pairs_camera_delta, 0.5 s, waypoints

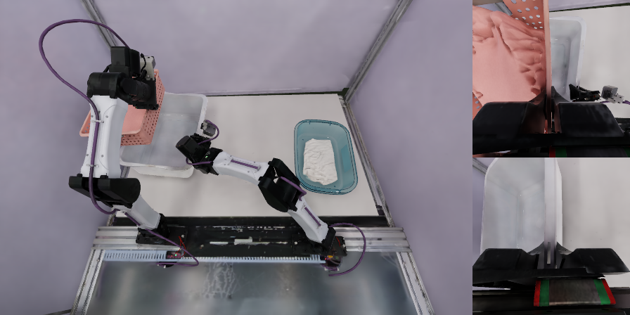R -184 -42 877, -23 -47 86, 87 31 39, 21. L -292 -185 716, -2 -20 98, 100 2 3, 4. Camera 859, -3 -49 -87

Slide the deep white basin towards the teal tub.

R: position x=+140 y=+14 z=-14 rotation rx=-0.6 ry=+0.9 rz=-3.4 grip=-11 | L: position x=+0 y=+0 z=+0 rotation rx=+0.0 ry=+0.0 rz=+0.1 grip=-4
